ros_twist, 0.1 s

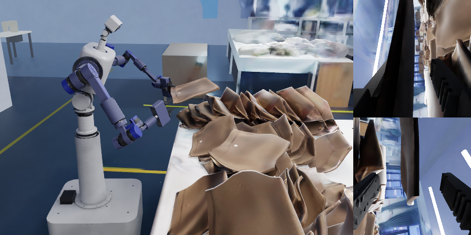R 519 26 258, 63 71 31, -32 -12 94, 51. L 551 363 275, 57 -82 9, 16 0 -99, 29. Base. Camera 511 -2034 923, 2 94 -34, 100 -2 0

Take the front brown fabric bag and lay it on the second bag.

right_twist: {linear: {x: 0.025, y: 0.047, z: 0.028}, angular: {x: 0.00, y: 0.00, z: 0.00}}
right_gripper: {position: 0.068}
left_twist: {linear: {x: 0.000, y: 0.000, z: 0.000}, angular: {x: 0.00, y: 0.00, z: 0.00}}
left_gripper: {position: 0.000}
cmd_vel: {linear: {x: 0.000, y: 0.000}, angular: {z: 0.00}}
